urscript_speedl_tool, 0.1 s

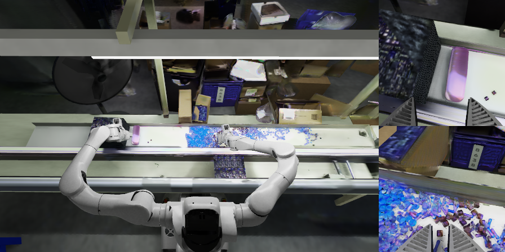R 227 1351 841, -12 75 65, 98 0 19, 21. L -428 1195 726, -10 88 46, 98 1 20, 71. Camera 1381, 0 83 56, 100 0 0

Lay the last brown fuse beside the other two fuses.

speedl(in_tool([0.002, 0.001, 0.022, -0.02, -0.03, -0.03]), a=5) # right
rq_move(220) # right
speedl(in_tool([0.000, 0.000, 0.000, 0.00, 0.00, 0.00]), a=5) # left
rq_move(102) # left
